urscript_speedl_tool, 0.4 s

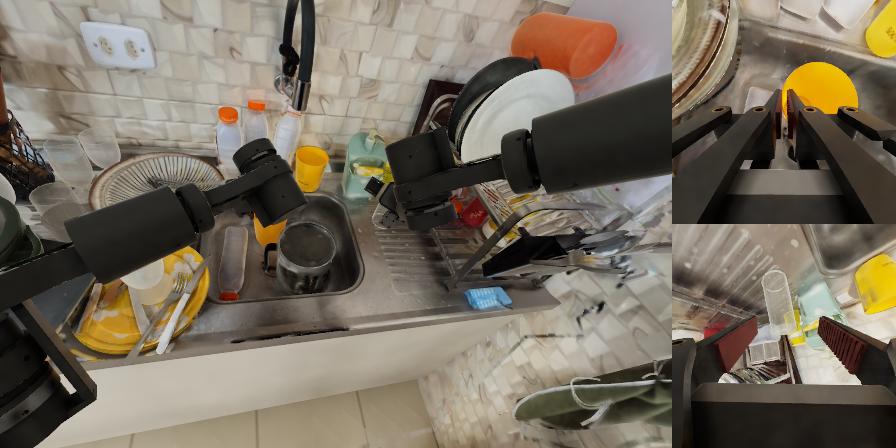R 231 452 515, 19 62 76, -90 -20 39, 76. L -87 569 514, -8 87 49, 93 -10 35, 5. Camera 721, 15 73 67, 98 -21 0

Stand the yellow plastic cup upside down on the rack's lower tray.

speedl(in_tool([0.039, 0.047, -0.105, 0.10, 0.38, 0.94]), a=5) # right
rq_move(29) # right
speedl(in_tool([0.051, 0.045, -0.177, -0.28, -0.32, -0.25]), a=5) # left
rq_move(255) # left
